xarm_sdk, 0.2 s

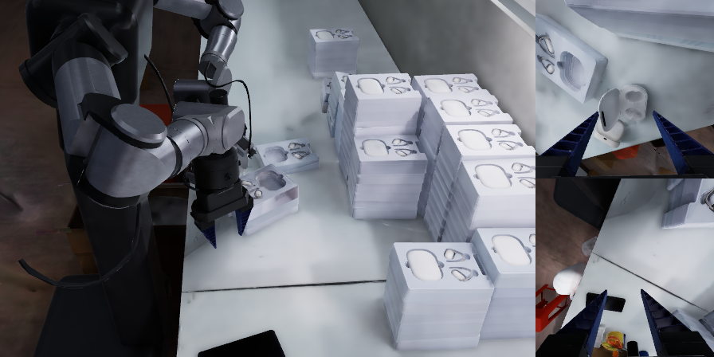R 231 -269 152, 1 1 -100, 86 51 1, 63. L 241 144 51, 25 23 -94, -68 -65 -34, 101. Camera 266 -1056 935, 5 78 -62, 100 -7 0
right.set_servo_cartesian([231.4, -269.1, 151.6, 179.5, -0.1, 120.8])
right.set_gripper_position(515)
left.set_servo_cartesian([240.9, 143.8, 51.5, -160.3, -0.3, -46.7])
left.set_gripper_position(829)

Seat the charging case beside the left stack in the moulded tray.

right.set_servo_cartesian([231.2, -269.4, 151.6, 179.5, -0.1, 120.8])
right.set_gripper_position(519)
left.set_servo_cartesian([242.0, 145.8, 43.5, -160.3, -0.1, -46.8])
left.set_gripper_position(840)
